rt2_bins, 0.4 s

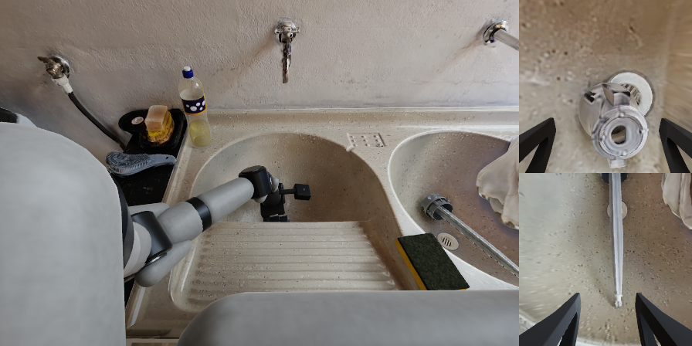R 289 -492 68, 41 5 -91, 12 -99 0, 44. L 508 10 -174, 1 -29 -96, -100 -3 -1, 84. Base. Camera 63 62 479, 69 1 -72, 0 -100 -1

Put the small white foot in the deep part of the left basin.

0 128 128 128 128 128 128 128 128 129 137 127 127 129 12 128 128 128
